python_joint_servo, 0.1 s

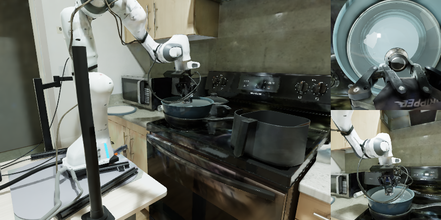R joints -1 -10 -12 -140 -4 139 -8, 487 -116 149, 14 -5 -99, 1 100 -5, 46. Camera -333 -839 355, 65 72 -24, 74 -67 0
arm.servo_j([-0.013, -0.181, -0.216, -2.447, -0.074, 2.427, -0.148])
arm.gripper.move(0.046)

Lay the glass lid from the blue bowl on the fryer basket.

arm.servo_j([-0.013, -0.282, -0.206, -2.373, -0.087, 2.276, -0.144])
arm.gripper.move(0.006)
